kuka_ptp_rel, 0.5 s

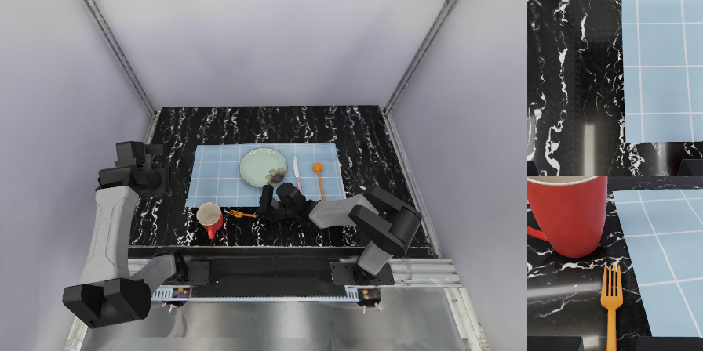R joints 51 98 35 29 -25 -18, 200 38 16, 14 85 -51, 99 -15 2, 6. L joints 10 62 62 -61 4 9, 219 339 171, 49 1 -87, 0 -100 -2, 30. Camera -116 9 853, 51 1 -86, 0 -100 -1

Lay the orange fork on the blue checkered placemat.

R: PTP_REL {A1 -0.02, A2 -4.46, A3 0.80, A4 -2.56, A5 -0.03, A6 0.20}
R: GRIP(0.0)
L: PTP_REL {A1 0.07, A2 0.02, A3 0.01, A4 -0.09, A5 0.10, A6 -0.15}
L: GRIP(31.6)
